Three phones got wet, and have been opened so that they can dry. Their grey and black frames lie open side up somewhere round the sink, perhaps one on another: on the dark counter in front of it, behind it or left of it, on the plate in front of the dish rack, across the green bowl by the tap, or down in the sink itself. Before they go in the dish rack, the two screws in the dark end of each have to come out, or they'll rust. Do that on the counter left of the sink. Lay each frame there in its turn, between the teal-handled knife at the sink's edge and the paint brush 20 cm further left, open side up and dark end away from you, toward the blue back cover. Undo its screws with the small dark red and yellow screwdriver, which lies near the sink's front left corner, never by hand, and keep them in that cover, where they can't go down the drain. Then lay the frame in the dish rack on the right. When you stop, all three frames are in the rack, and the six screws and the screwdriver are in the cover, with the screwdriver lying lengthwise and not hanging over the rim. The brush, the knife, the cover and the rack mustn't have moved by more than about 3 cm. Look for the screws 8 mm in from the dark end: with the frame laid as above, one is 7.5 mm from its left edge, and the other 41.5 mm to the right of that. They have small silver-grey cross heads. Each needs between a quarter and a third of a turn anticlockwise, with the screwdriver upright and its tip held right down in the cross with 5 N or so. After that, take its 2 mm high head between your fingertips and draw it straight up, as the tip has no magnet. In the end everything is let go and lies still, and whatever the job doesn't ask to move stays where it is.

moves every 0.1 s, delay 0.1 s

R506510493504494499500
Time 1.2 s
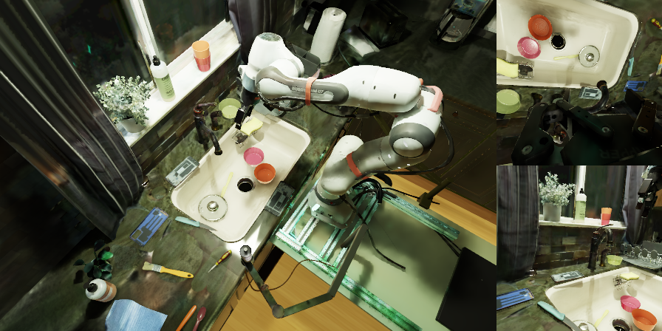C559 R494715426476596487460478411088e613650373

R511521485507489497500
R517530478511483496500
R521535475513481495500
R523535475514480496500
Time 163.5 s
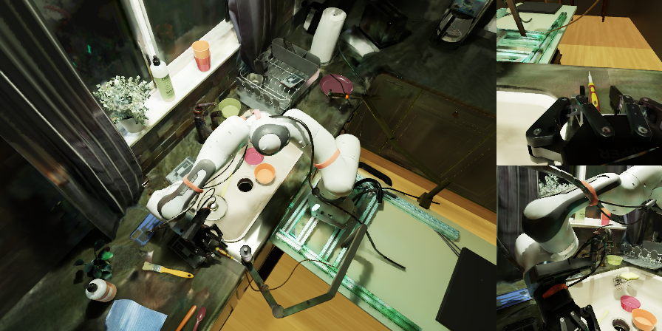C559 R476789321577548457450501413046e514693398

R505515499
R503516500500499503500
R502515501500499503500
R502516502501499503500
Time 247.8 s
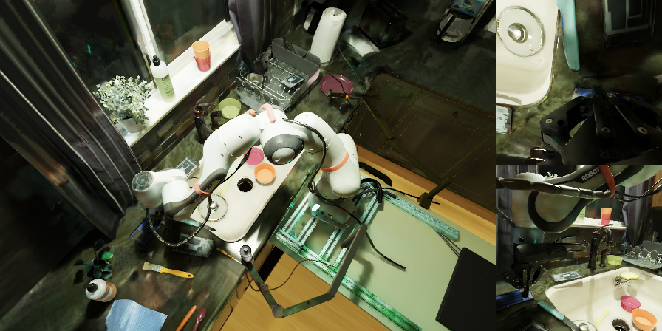C559 R408789357494600499457497410003e521679386

R470507514499510501496
R471506514500510501496
R476506510500508501496
R479508509500507500496
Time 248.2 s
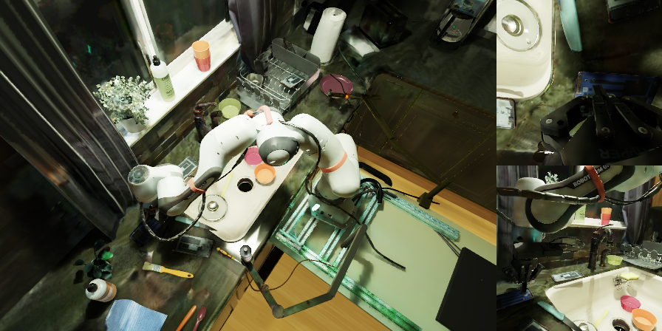C559 R402789362491600499451495413003e518683387

R482510507500507500496
R484510507500506499496
R485510507500506499496
R486510505500505499496
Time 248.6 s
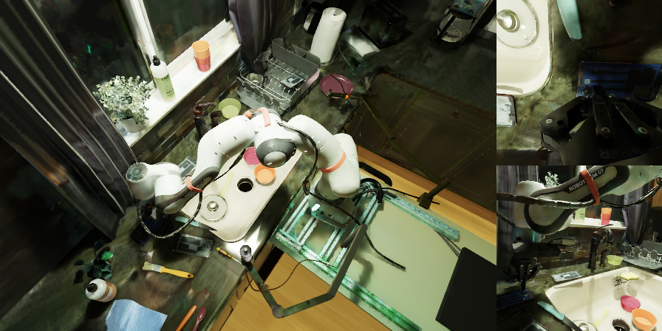C559 R399790364490600498447493415003e517685387

R489511503500504499496
R492513501500503499496
R493512500501503499496
R493511500501503499496
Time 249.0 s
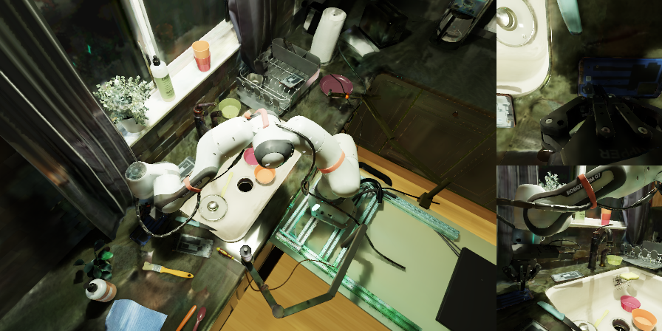C559 R398792365491600498446493416003e516687388

R493510500
R492508500
R493507500
R492506499
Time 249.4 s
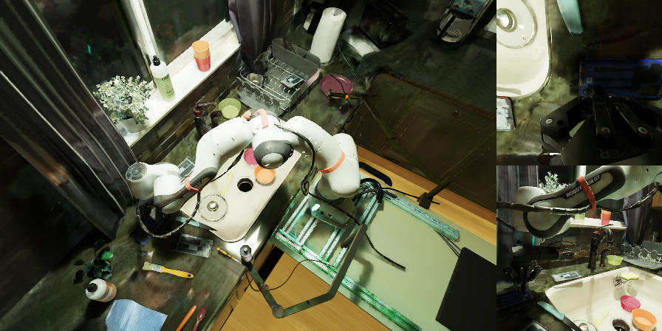C559 R398793365491600498446493416003e515688388

R492506499
R492506499501502500514
R493506499501501499509
R495504499501501499509
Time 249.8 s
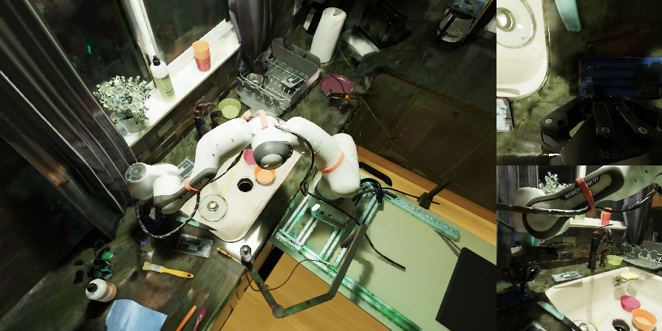C559 R397794365491600498445493417013e515689387

R498501500
hold
R501497502
R502498502
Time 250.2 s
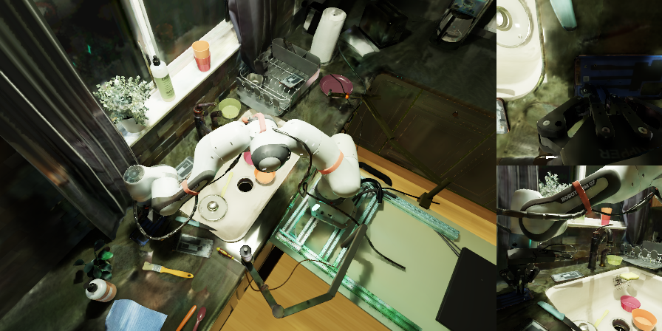C559 R396795364491600499444494417012e514691386

R502499502
R502500501
R502500501
R502500501
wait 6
R508485496500498500500
R514470491501497500500
R525470483501494499500
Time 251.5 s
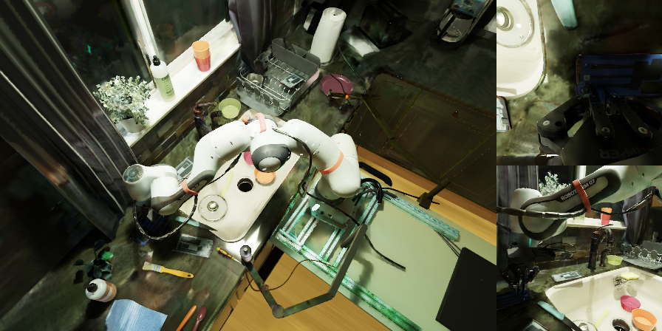C559 R396793365491600499444494417012e515689386

R536475477501491498500
R543485473501490497540
R547493473501489497540
R547497473501489498540
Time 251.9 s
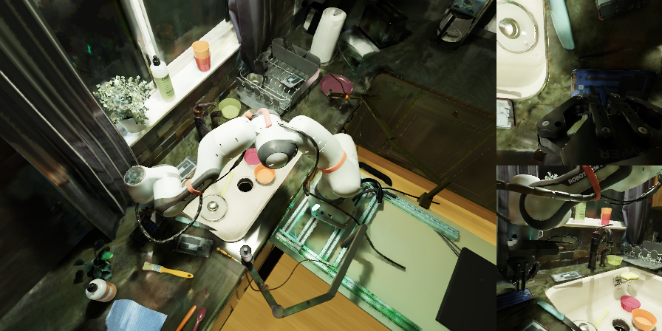C559 R405788357494600499450496414025e519682385

R545497474501488499540
R543496474501488500540
R542495474501488500540
R541494474501488500535
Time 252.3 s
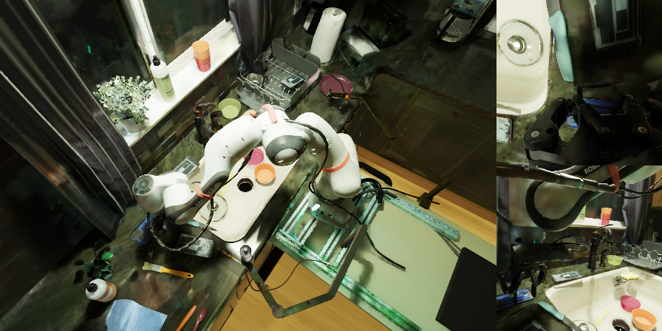C559 R417788349498600499458498409063e523676383

R540494474501488501525
R539494475501488501516
R538495476501489501506
R528495483501491502500
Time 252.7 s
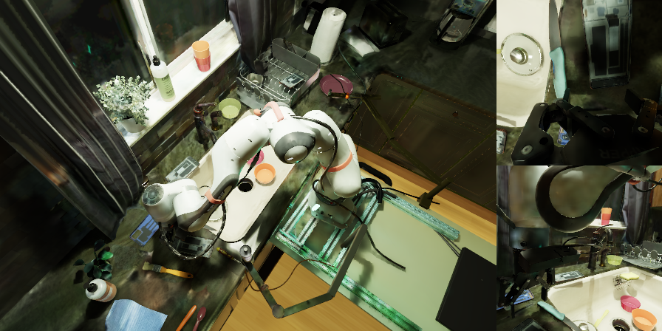C559 R429788341501600500467500406088e528670382

R524495484500492502500
R520495486500492502500
R518495486500492502500
R515495487500493502500
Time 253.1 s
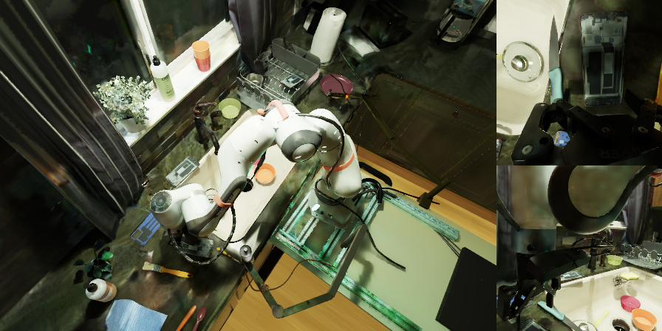C559 R436788337502600500472501404088e531667381

R513494488499494503500
R510494489499494503500
R508495491499495503500
R507495491499495502500
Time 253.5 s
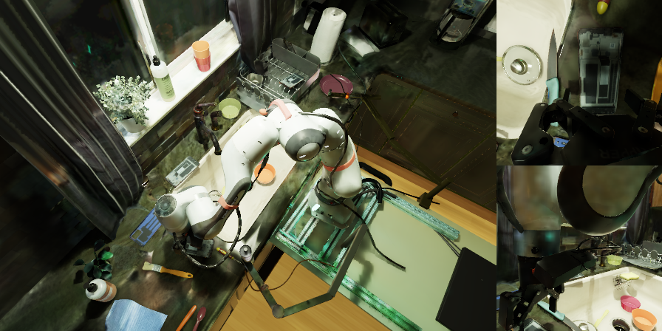C559 R440788334503600501476501403088e533666380

R506495492499495502500
R505495491499496503500
R505495491499496503500
R503494492499496503500
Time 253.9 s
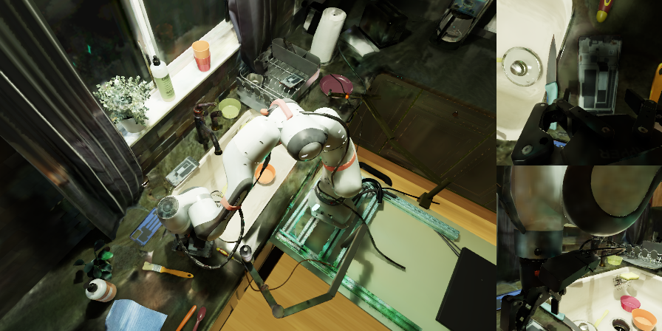C559 R442788333503600501478502403088e534665380

R501494493499497503500
R499494494499497503500
R498495495499497503500
R498495495499497503500
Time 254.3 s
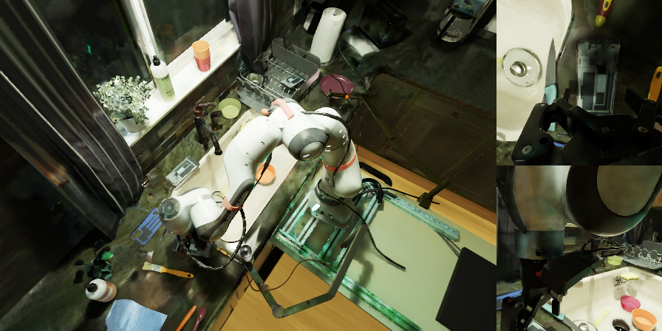C559 R443788333503600501478502402088e534664380

R498495495499498503500
R499496496499498502500
R500497498
hold
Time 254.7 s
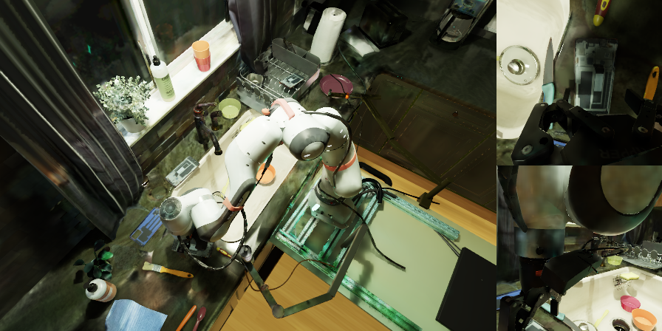C559 R442787331501600500480500402088e535664380

hold
hold
hold
hold
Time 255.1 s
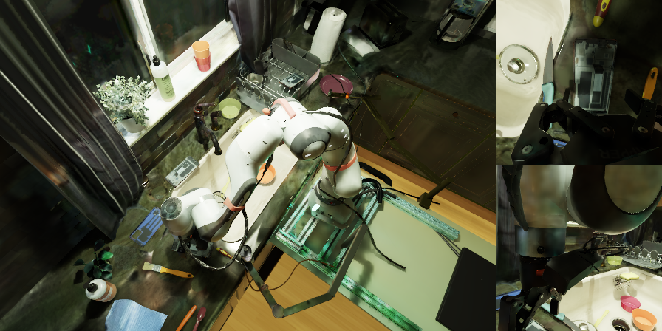C559 R443787331501600500481500402088e535664380

R499510501
R499518501
R499524501
R497523501
R496523500
R495520499
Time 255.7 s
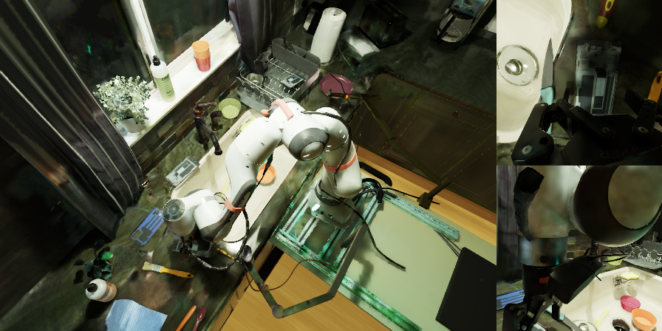C559 R444792332501600500482500402088e534665380

R495518499
R495516499
R495515499
R495515499
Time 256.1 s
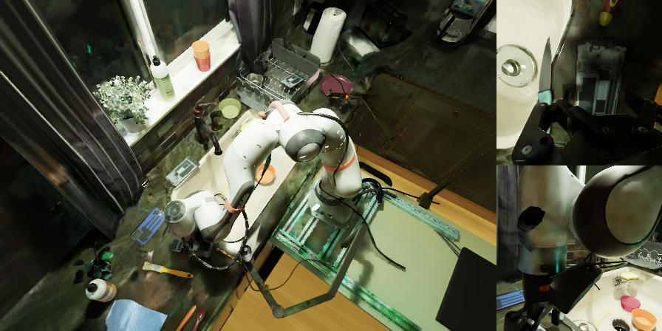C559 R444795332501600499482500402088e532666380

R496514498
R496513498
R496511498
R496509498
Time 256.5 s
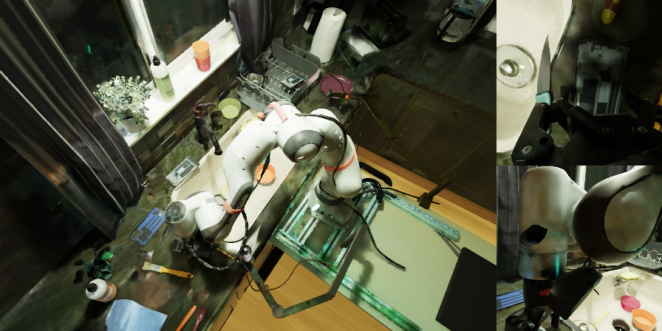C559 R444797332501600499482499402088e531667380

R495508498
R495507498
R496506498
R496504498
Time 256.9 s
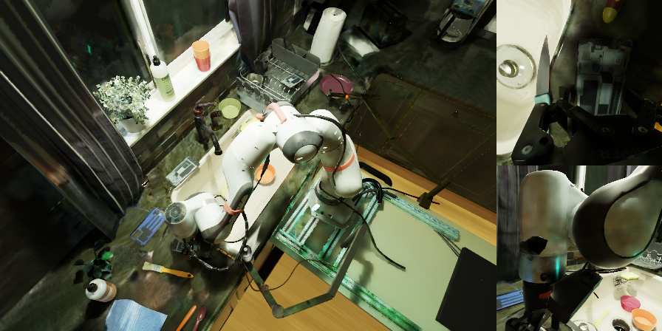C559 R444799332501600500482500402088e531668379

R495502498
R495500499
R496499500
hold
